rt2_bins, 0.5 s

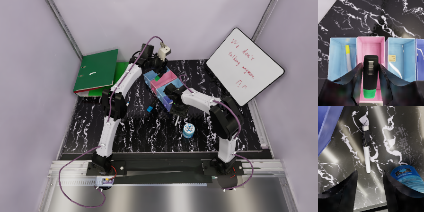R 278 -91 57, 22 -11 -97, -39 -92 1, 41. L 548 -10 166, 47 -67 -57, -82 -57 0, 25. Camera -193 -18 955, 52 4 -85, 0 -100 -4

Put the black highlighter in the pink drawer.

0 128 128 128 128 128 128 129 128 128 128 128 128 128 255
